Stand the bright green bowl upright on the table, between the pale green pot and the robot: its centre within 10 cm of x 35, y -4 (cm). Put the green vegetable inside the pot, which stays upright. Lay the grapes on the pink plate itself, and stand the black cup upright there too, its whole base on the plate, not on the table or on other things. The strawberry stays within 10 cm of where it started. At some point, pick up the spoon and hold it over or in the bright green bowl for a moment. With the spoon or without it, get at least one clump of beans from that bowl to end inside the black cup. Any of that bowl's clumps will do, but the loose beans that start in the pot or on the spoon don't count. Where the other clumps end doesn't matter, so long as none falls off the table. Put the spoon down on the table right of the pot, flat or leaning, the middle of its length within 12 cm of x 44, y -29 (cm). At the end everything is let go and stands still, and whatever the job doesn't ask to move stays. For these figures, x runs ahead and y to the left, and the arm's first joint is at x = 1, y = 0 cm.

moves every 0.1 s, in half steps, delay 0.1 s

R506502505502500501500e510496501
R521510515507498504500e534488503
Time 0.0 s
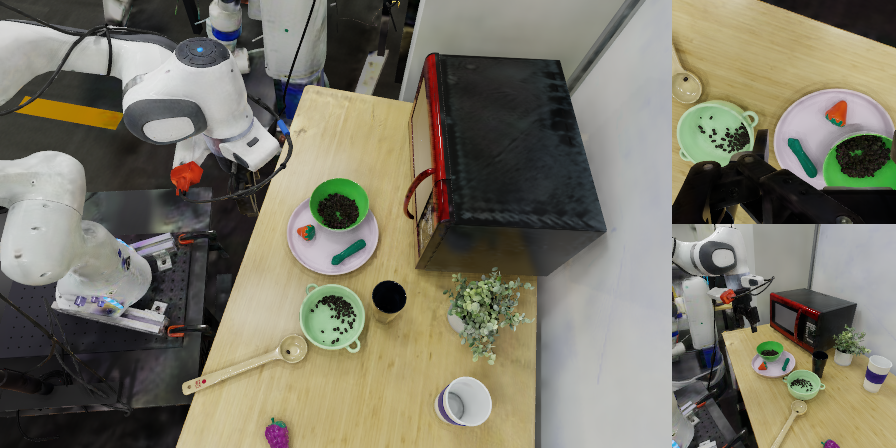C563 R460694360505600493492508599087e343597337

R546524533518494507500e573478506
R577540548528492510500e619468511
R609560554537490512500e667466515
R637582552540492515500e707472517
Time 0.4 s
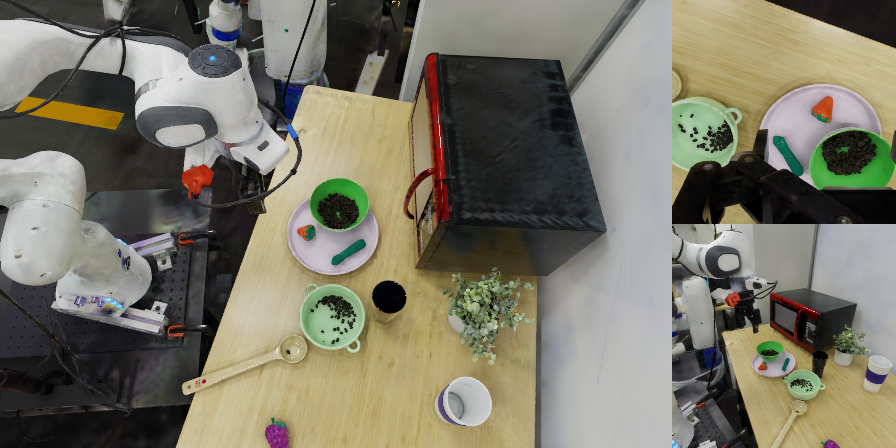C563 R466698366503600503489497599087e354594338

R654606540538496514500e736488520
R664630525535500511500e748510522
R663646508532502508500e745532522
R651654493525504505500e726550519
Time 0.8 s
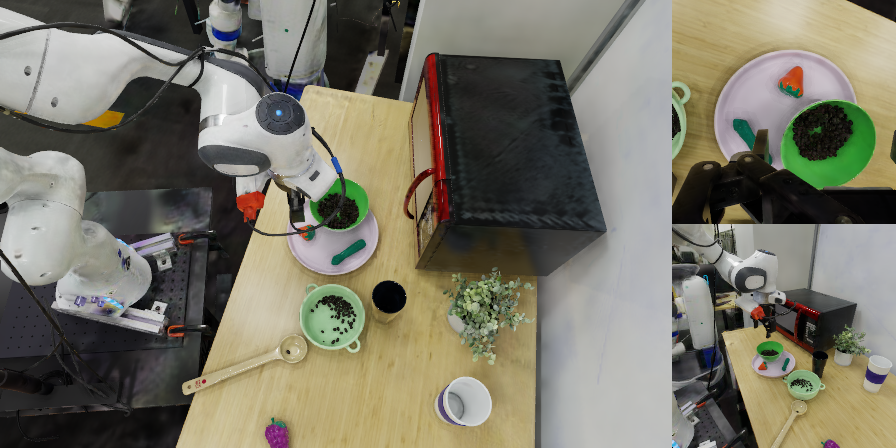C563 R483711370498598520490480597087e378593340

R631648484519504503500e696562518
R605626481513504500500e656560513
R578588484508502499500e607548509
R552546491e561530504
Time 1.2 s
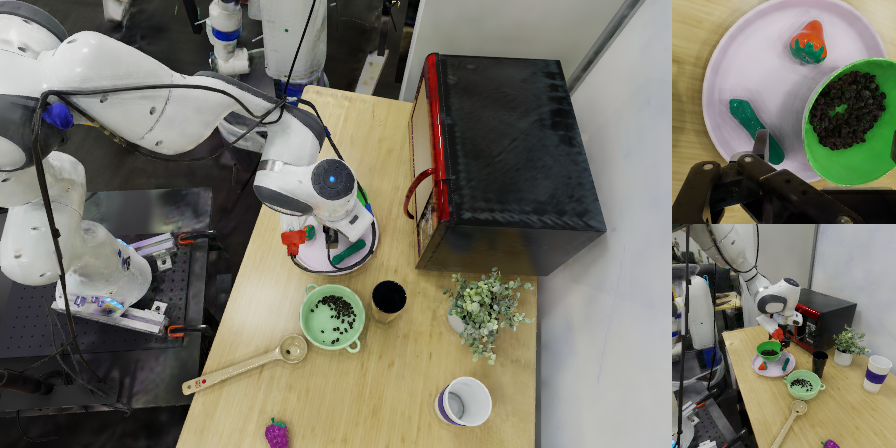C563 R499733367496596529494470595087e405599342

R534514497
R523496501
R516490500
R510492501
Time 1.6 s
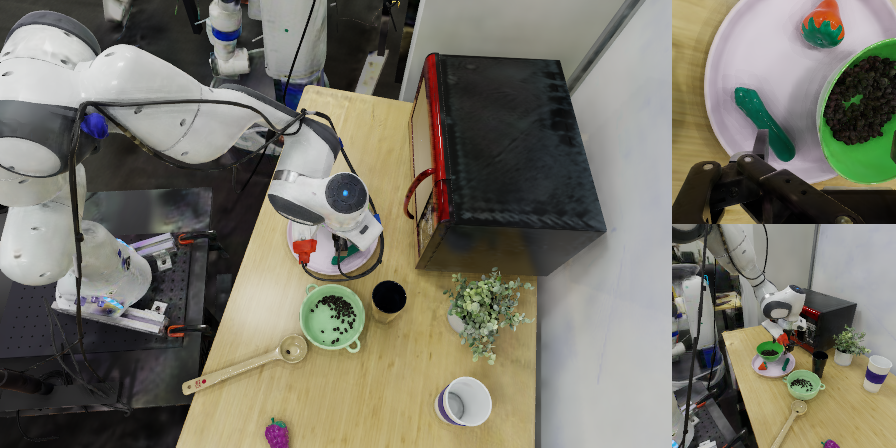C563 R503737367497595530494469595087e411602343

R506496499
hold
hold
hold
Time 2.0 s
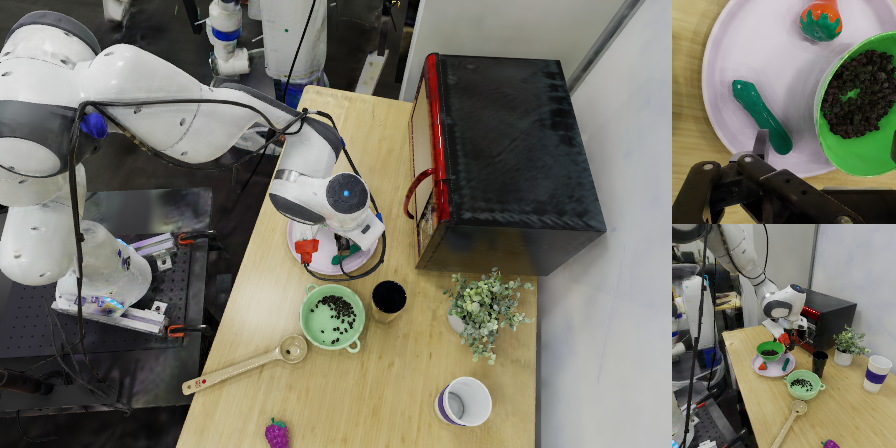C563 R504737367498595531493469595087e411602343

hold
R502522507500500500460
R504544517500500500460
R506560521500500500460
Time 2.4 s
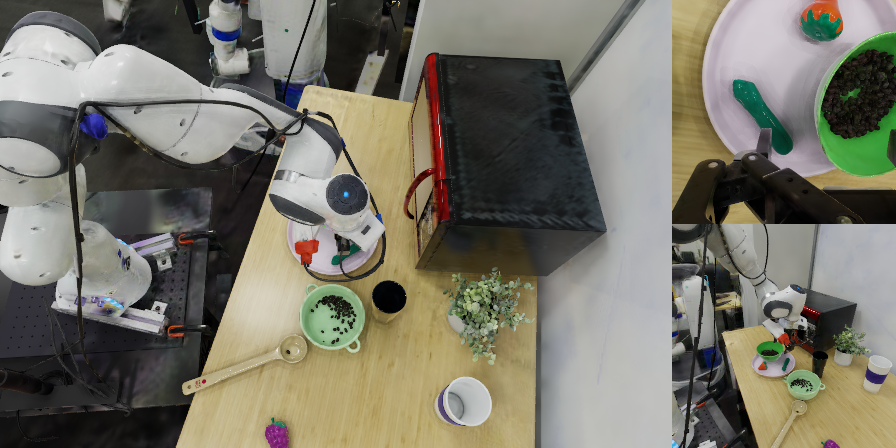C563 R504738367498595532493468595074e413603343

R507566526497500500470
R506552524497500500480
R508544522498500499490
R509536520
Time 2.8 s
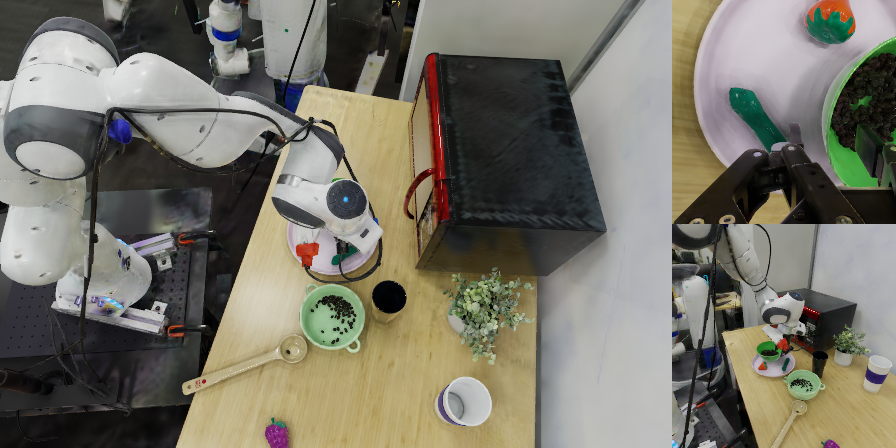C563 R504746369497595531493469595043e417606344

R506528518
R506526518
R504524517
R504524517
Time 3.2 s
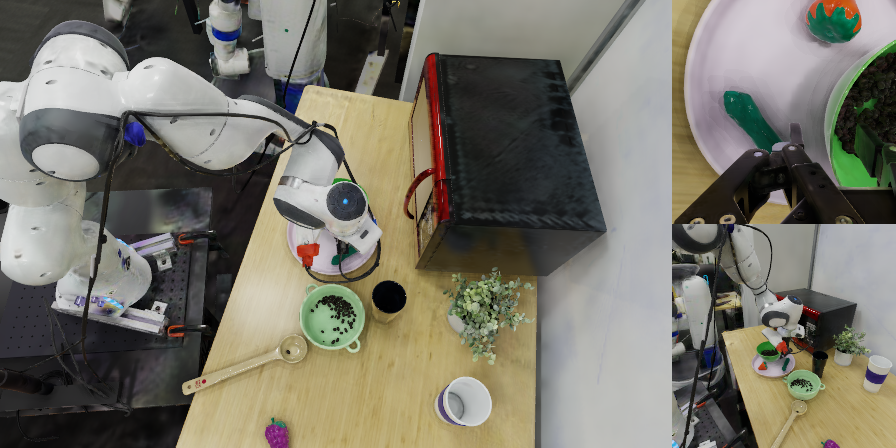C563 R504749370497595531493469595043e419607345

R506520515
R506520515
R506522515
R504520514
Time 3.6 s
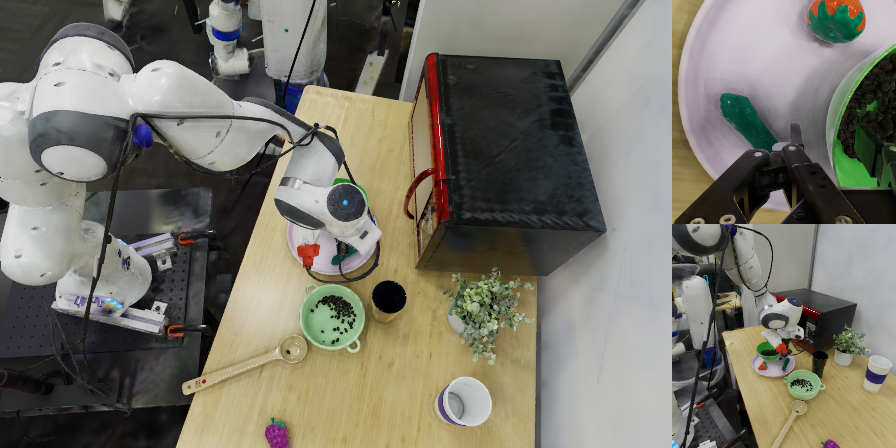C563 R504752371498595531493469595043e420609345

R504516514
R504512511
R504508511
R504506511
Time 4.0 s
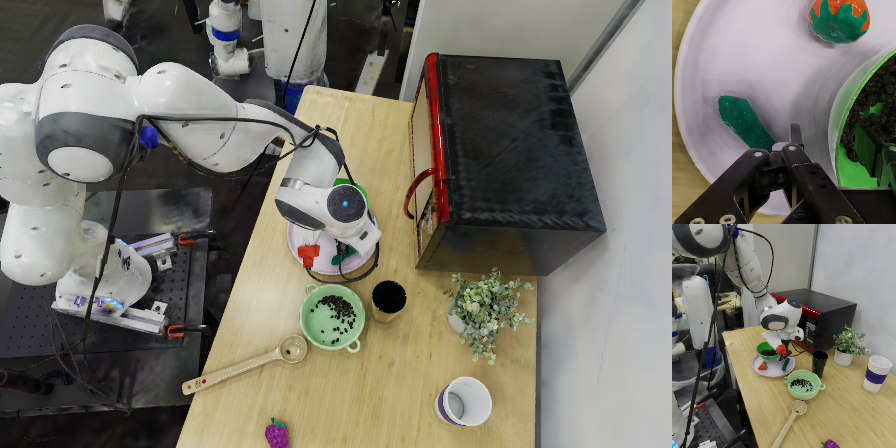C563 R504753371497595531493469595043e421609346

R504506511
R502506510
R502504507500500500460
R500502503500500500460
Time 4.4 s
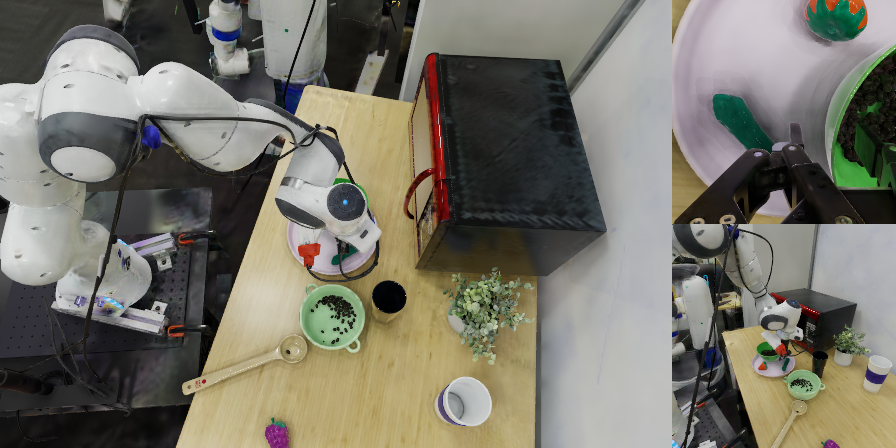C563 R505754372498595531493469595040e422610346

R502500501500500500460
R501500498500500500470
R501498498500500500480
R498500499500500500490
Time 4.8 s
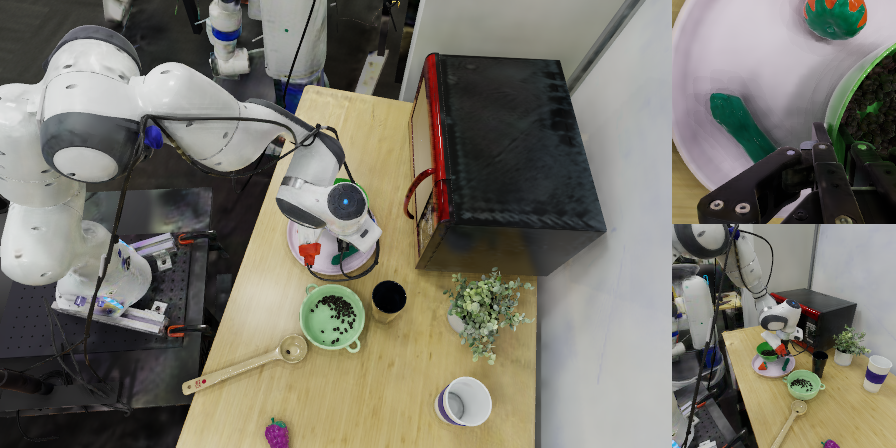C563 R505754372498595531493469595004e422610346

R498500499500500500495
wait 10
R498474490
R498446480
R496420471
R492398462
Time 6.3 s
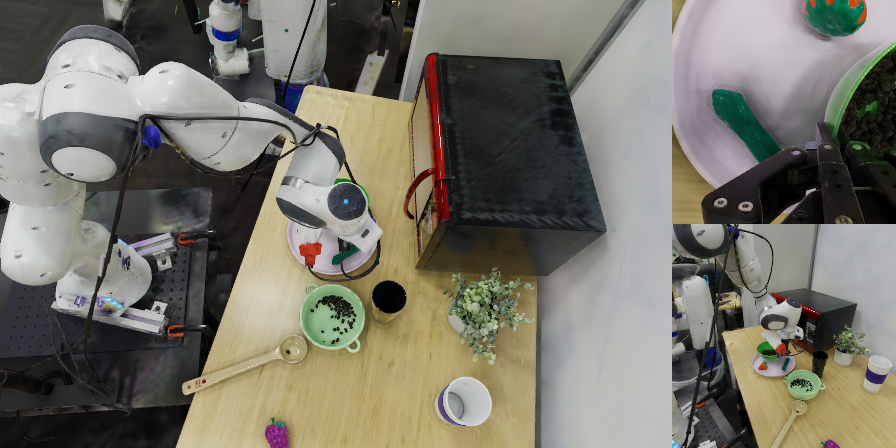C563 R506751371499595531493469595004e420608345

R474394450
R456398440
R434424432499500507496
R421446426499500507496
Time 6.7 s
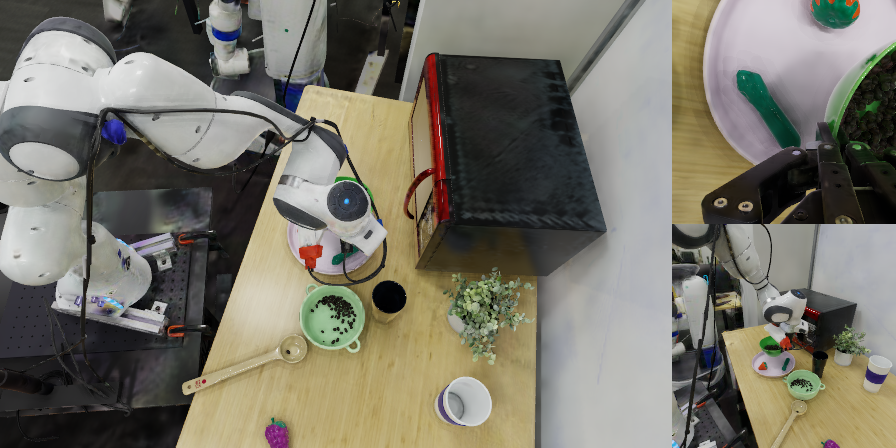C563 R506739364500595531493469595004e413604343

R411470426498498506496
R408482426
R407488427
R410488427
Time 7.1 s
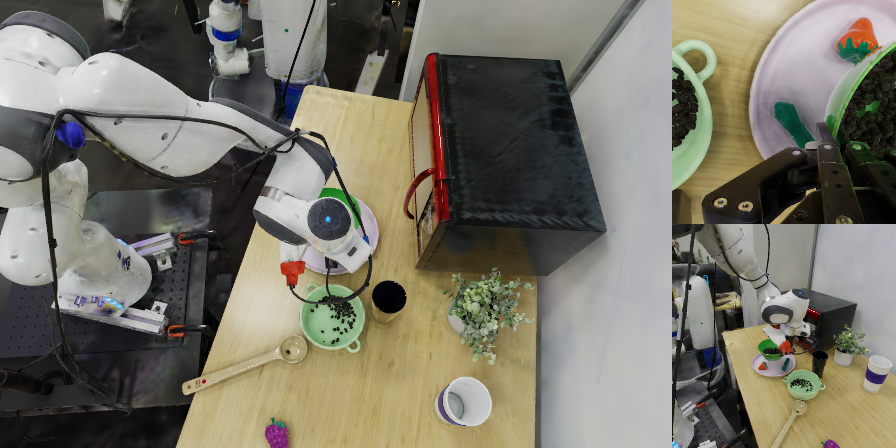C563 R497739354499595531494469595004e407600340

R412488427
R416488430
R418488429
R420488431
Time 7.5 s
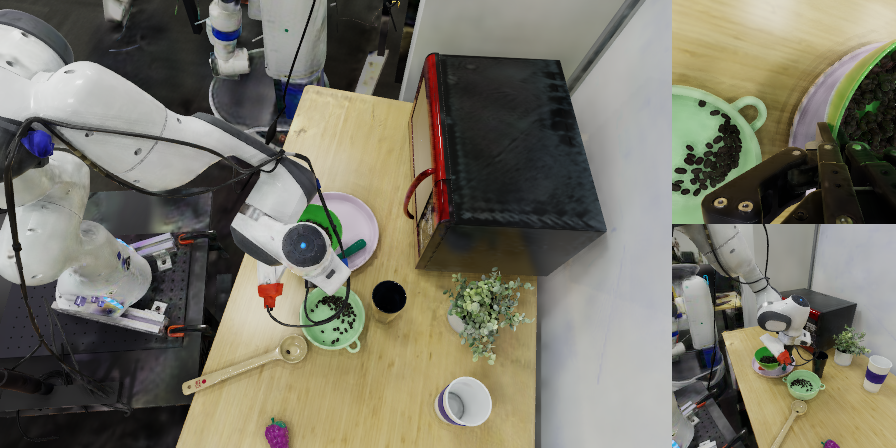C563 R486740343497595531494469595004e402598337

R423488430
R423488430
R424488429
R424490429
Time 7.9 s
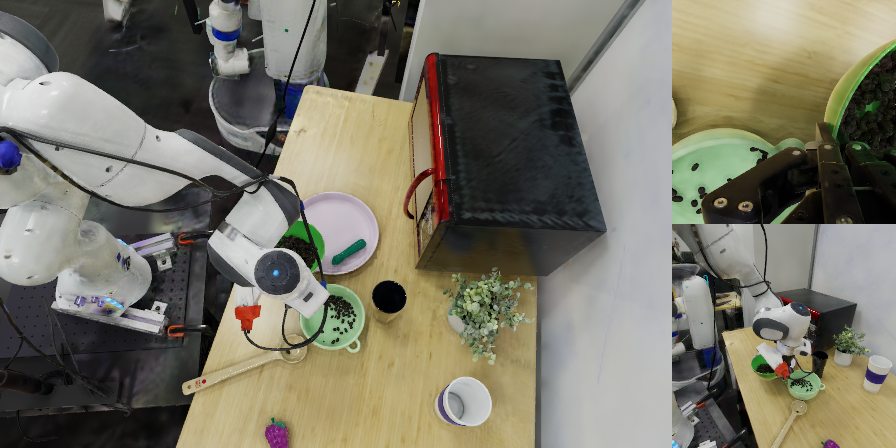C563 R474742331496595531494469595004e397596334

R429496433
R432502438
R452498460
R463506469
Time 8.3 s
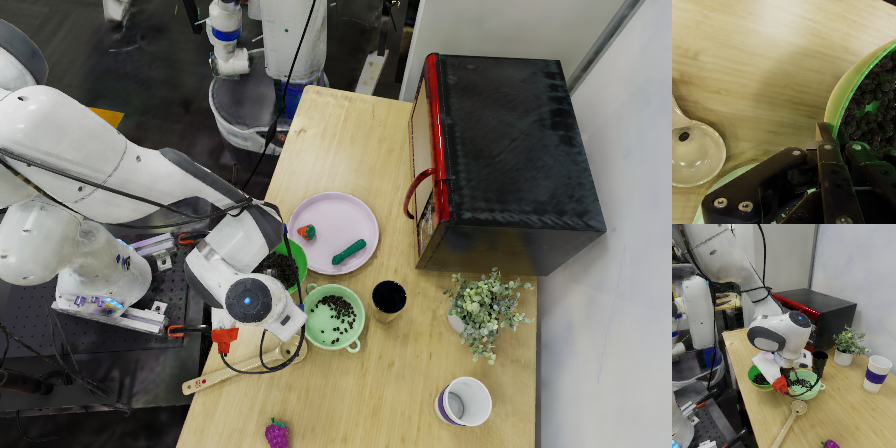C563 R466744323497595531494469595004e394595333

R471512476
R480508481
R484516484
R492520488
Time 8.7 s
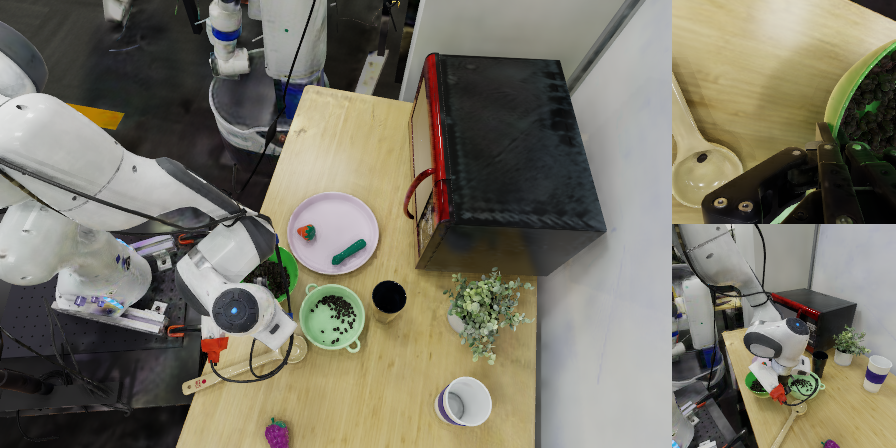C563 R461747319497595530493469595004e394595332

R495520491
R498520490
R501518493
R502516494
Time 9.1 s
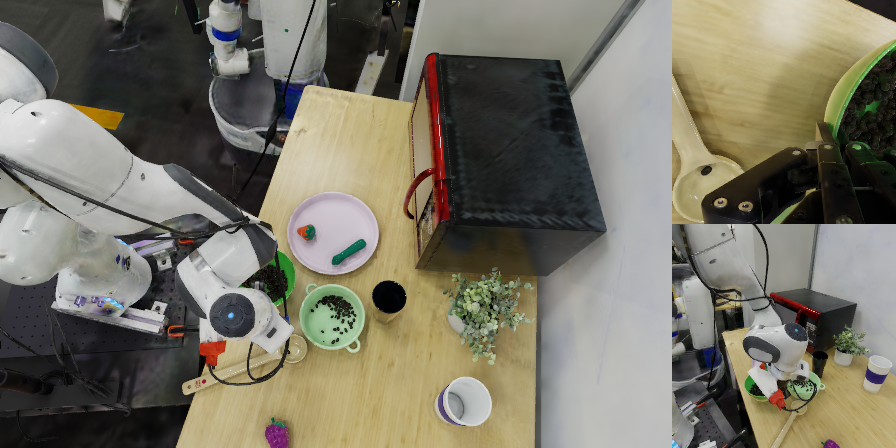C563 R460751319497595530493469595004e396596331

R505512497
R508510496
R510512498
R511510499
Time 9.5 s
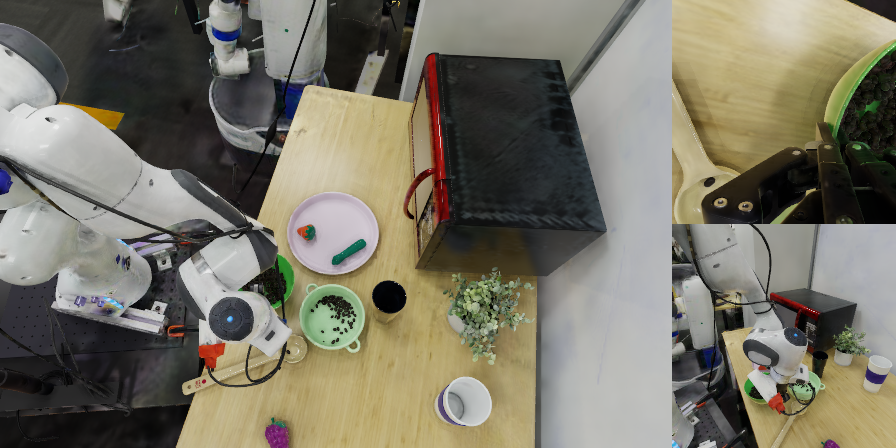C563 R459754318497595530493469595004e399597331

R513506500
R514500499
R513500500
R513500500
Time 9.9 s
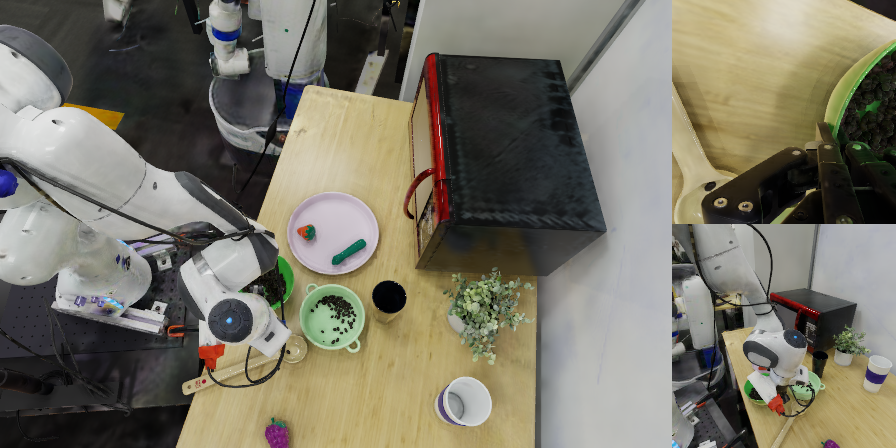C563 R459754318497595531493469595004e400597331

R513500500
R510500501
R506500499
hold
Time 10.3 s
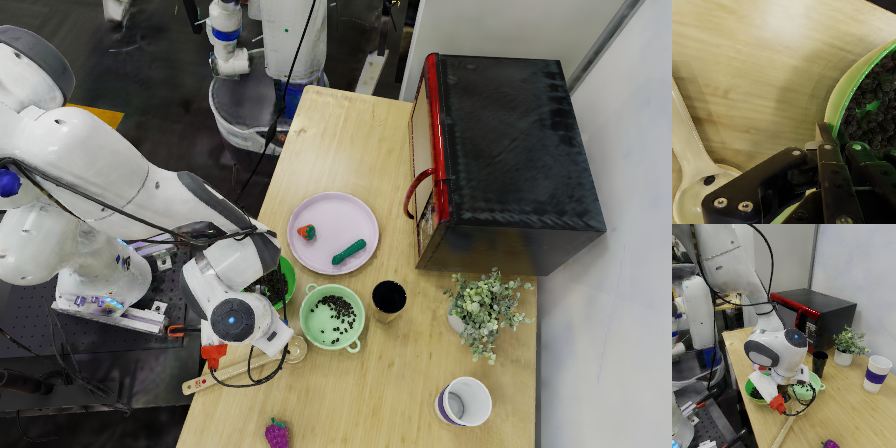C563 R460754318497595531493469595004e401598331

hold
hold
R500500500500500500532
R500500500500500500532
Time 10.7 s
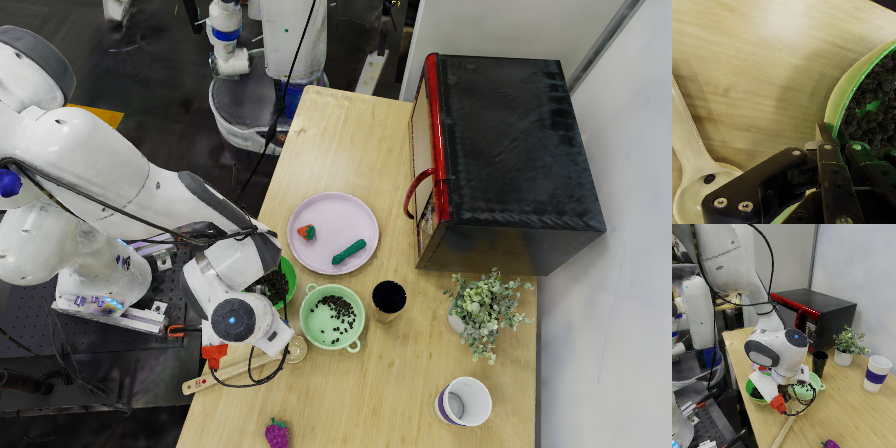C563 R460754318498595531493469595006e401598331

R500500500500500500529
R498500499500500500520
R497500500500500500510
hold
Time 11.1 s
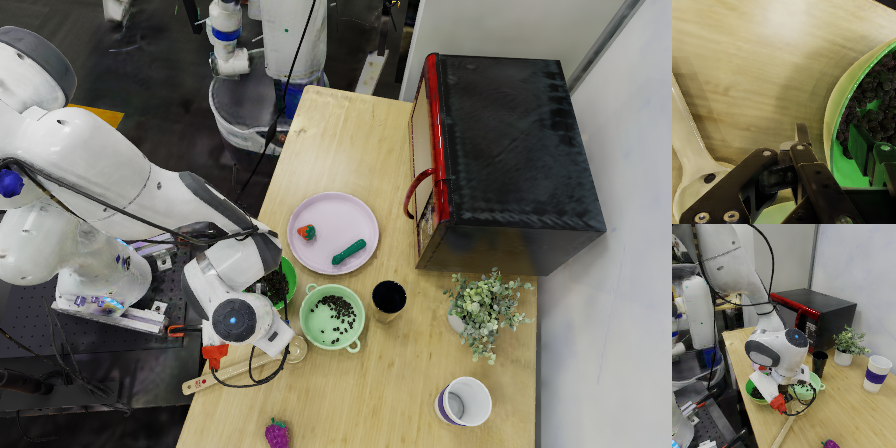C563 R460754318497595530493469595036e401598331

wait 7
R499474492
R500448484
R513426490500498500514
R523410504500496500514
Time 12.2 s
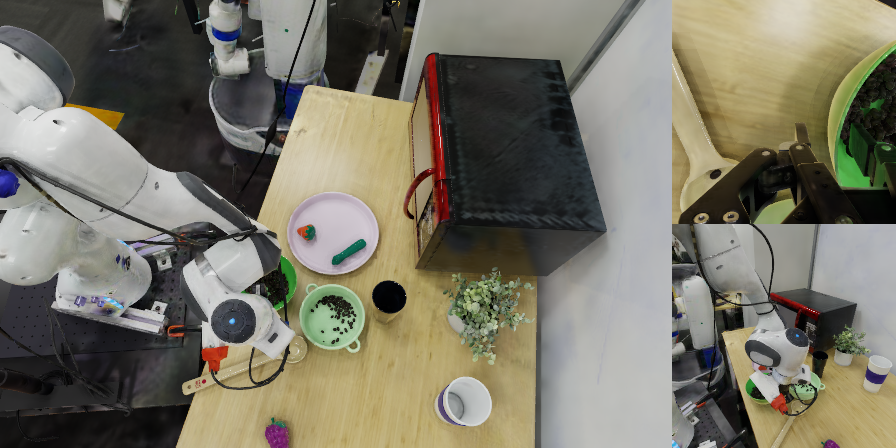C563 R461753316498596529492470595037e400597331

R541422529496490502511
R550440547493486502500
R554466563490482502500
R555484569489482504500
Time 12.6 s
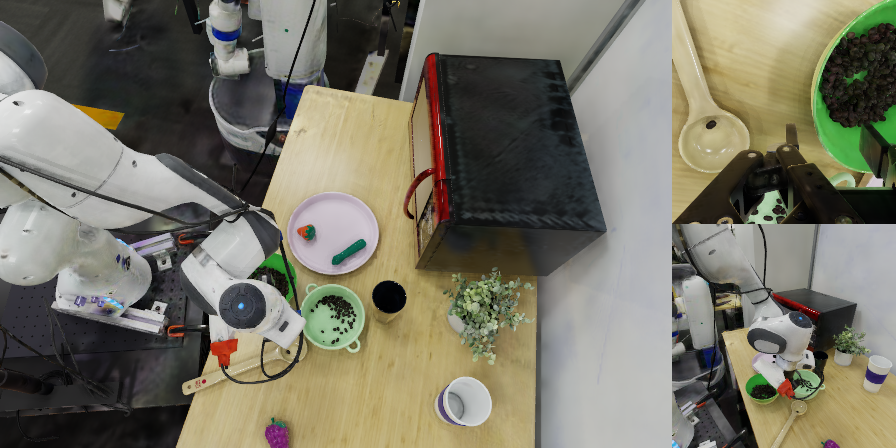C563 R469743320498597526483474595050e394595333

R557496566488482505500
R561502558486482504500
R566508555485482503500
R569514552485484503500
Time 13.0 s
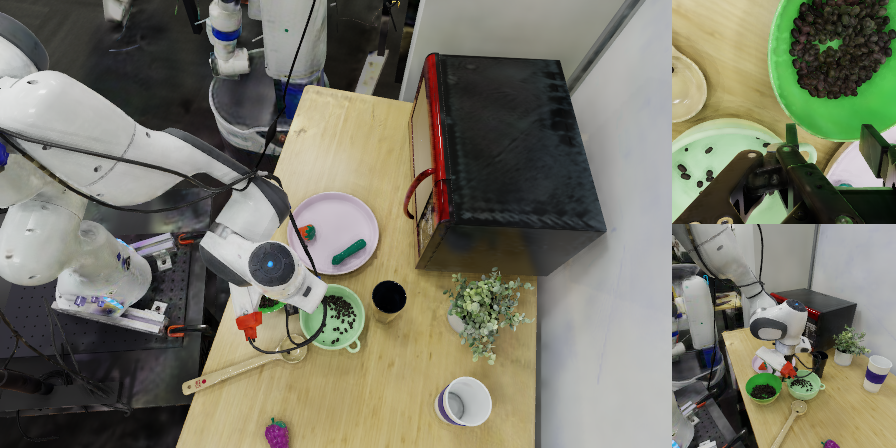C563 R476742330496597522473478594050e396596335

R570514553484484500500
R572516555484484500500
R572514555484484500500
R572514555486484498500
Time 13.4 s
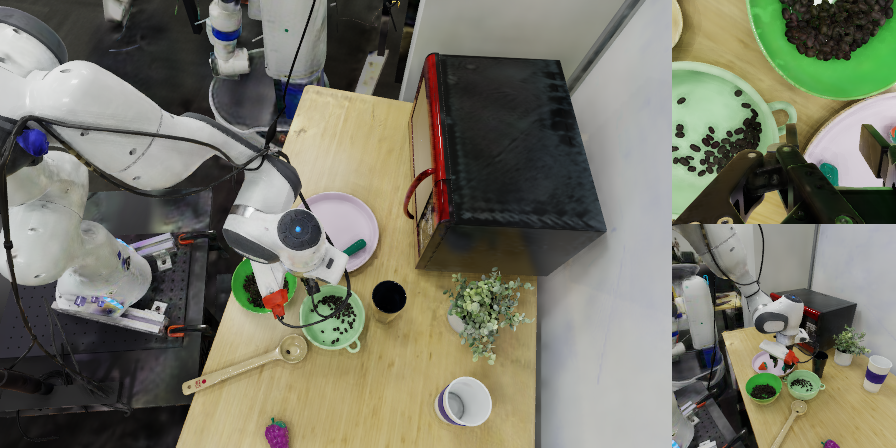C563 R486743341496599515462485591050e402598339

R574514554486484498500
R574514554486484498500
R570514550486484498500
R567514548487486497500
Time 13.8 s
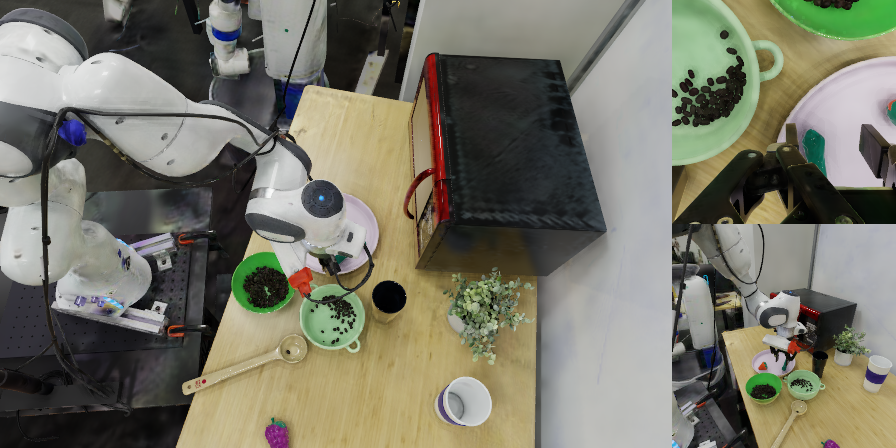C563 R495744350497600509452491587050e408601342

R559514542488488498500
R554512535488490498500
R539510522490496499500
R533510517492496501500
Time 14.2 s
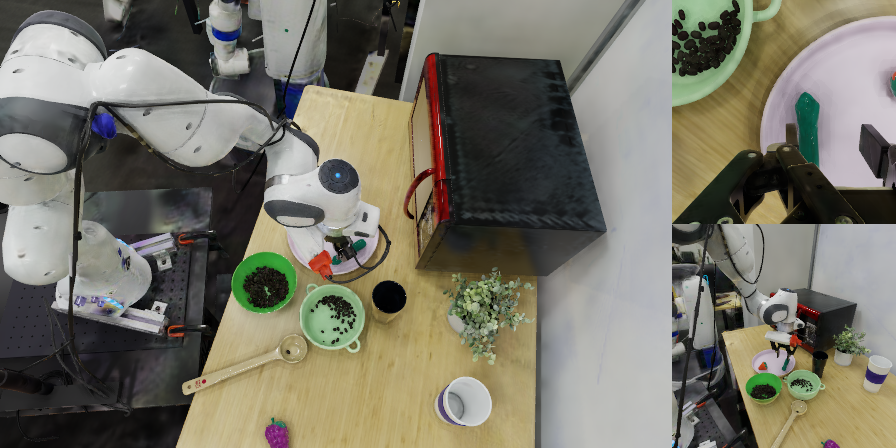C563 R502745357499600505445495583050e413604345

R530508514493498499500
R525506511493498499500
R525506511493500499500
R522504511493500499500
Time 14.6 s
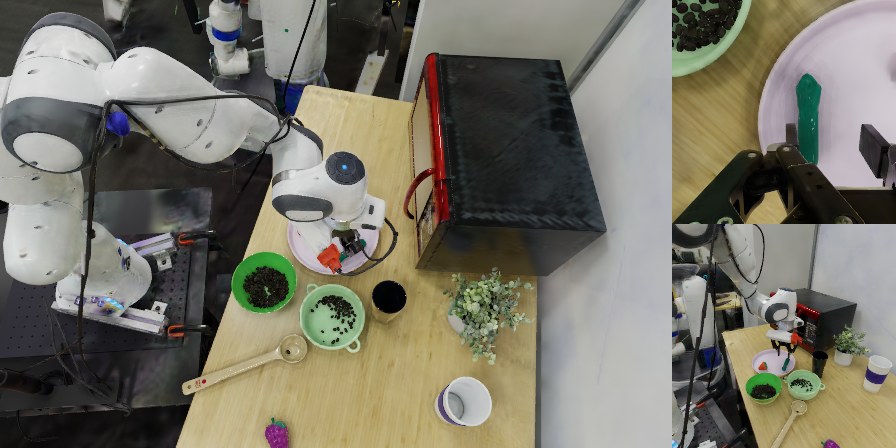C563 R505745359499600504443496582050e415605346

R522506511493500499500
R518504507494500501500
R516506506494500501500
R518506507494500501500
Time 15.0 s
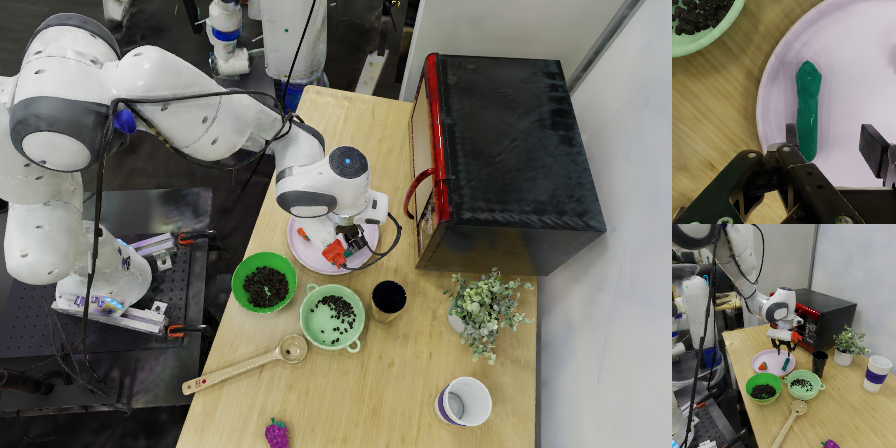C563 R507746361500600503441498581050e416606347

R516504506494500501500
R513504503494502501500
R510504501494504501500
R507504498496504502500
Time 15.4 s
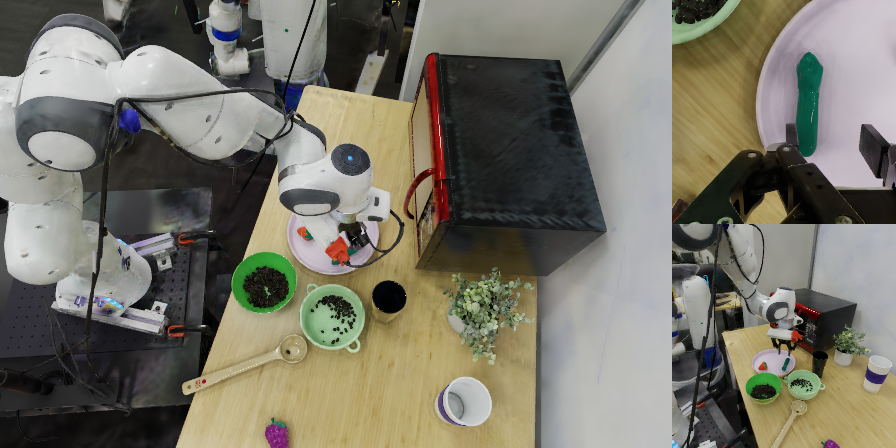C563 R509746362501600502440499580050e417606348

R505504497496504502500
R505504497496504502500
R505502497
hold
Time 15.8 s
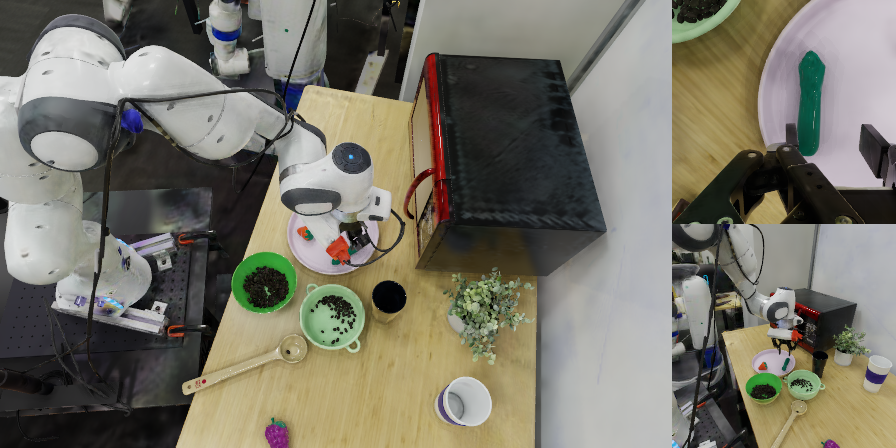C563 R509746362501600501440500580050e418607348

hold
R497500497
R495498496
R496498499
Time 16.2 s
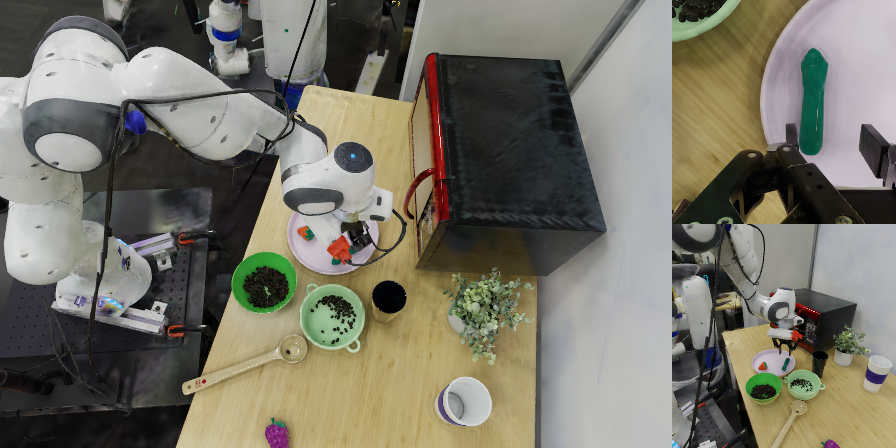C563 R510746362500600500441500581050e418607348

R496498499
hold
hold
hold
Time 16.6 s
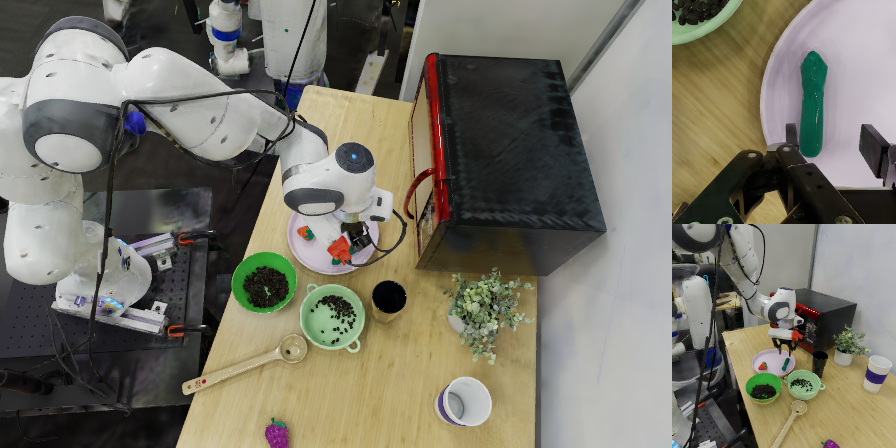C563 R510746362500600500441500581050e419608348

hold
R501522498
R505544497
R507562495
R511570496
R517556498
R517548501
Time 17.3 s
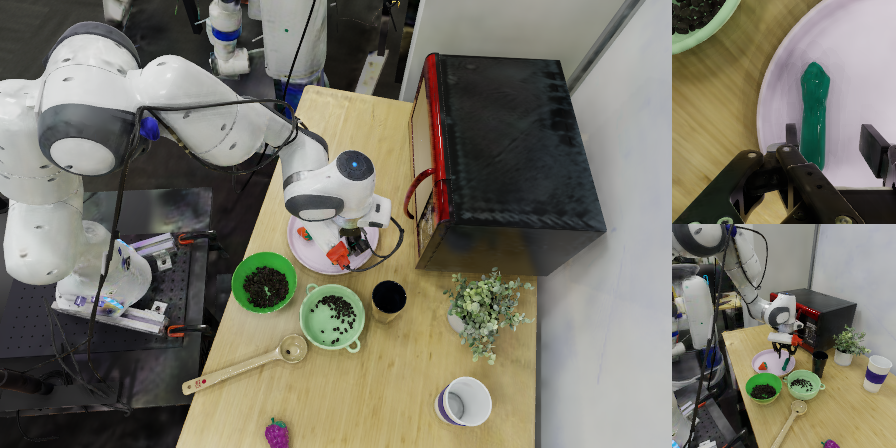C563 R508754361497600500442499581050e422610348

R519540503501498496500
R517532504502498494500
R516530503502498494500
R516528503502498494500
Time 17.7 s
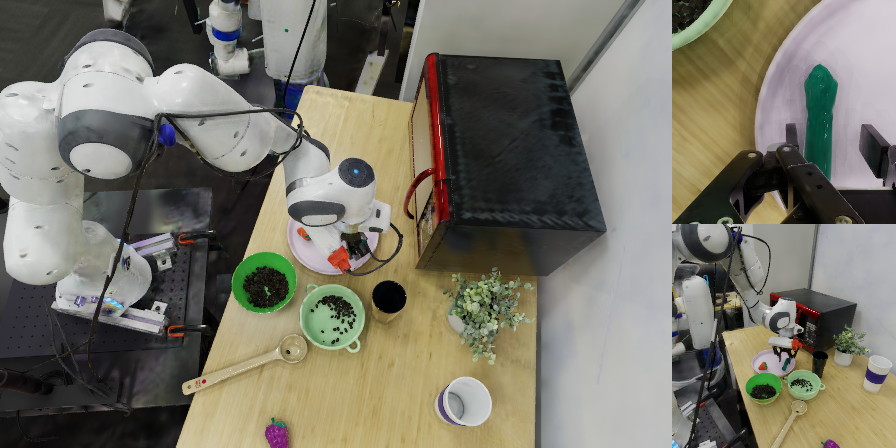C563 R509758361497600499442499581050e425613349

R514528502502498494500
R514522502502498494500
R514524502502498494500
R514524502502498494500
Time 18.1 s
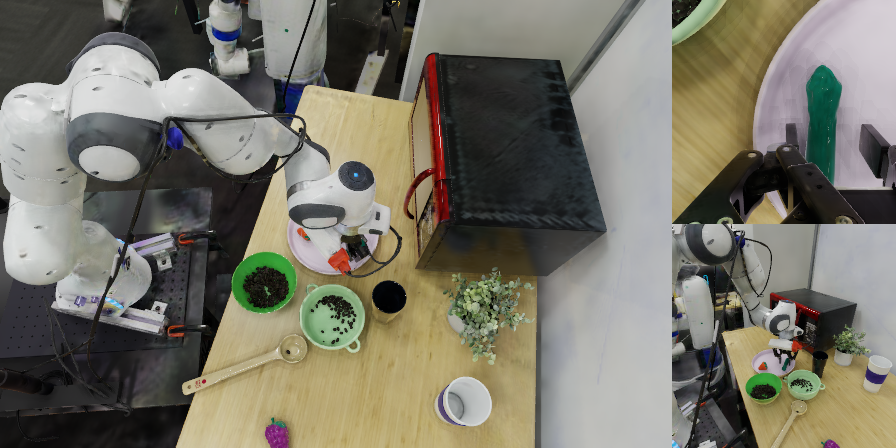C563 R509761361497600499442499581050e427615349

R514522502502498494500
R512518502502498494500
R512514502502498494500
R512510502502498494500
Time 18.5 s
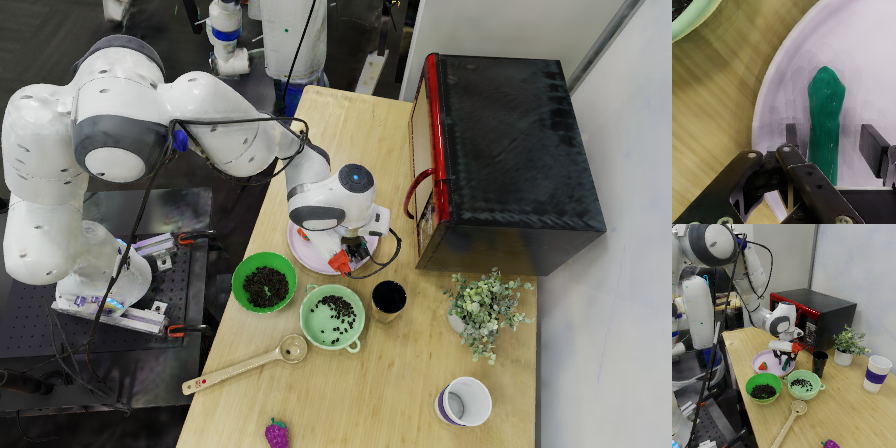C563 R509763361497600499442499581050e428616349

R513508500502498494500
R513506500502498494500
R510506501
R504506501501498498460
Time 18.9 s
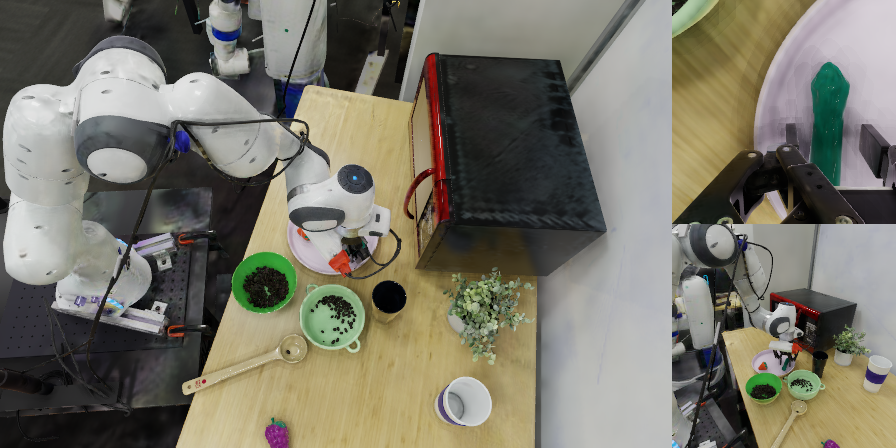C563 R510764361499600499441500581050e428616349

R502504501501498498460
R502500501500500500460
R502498501500500500464
R502498501500500500474
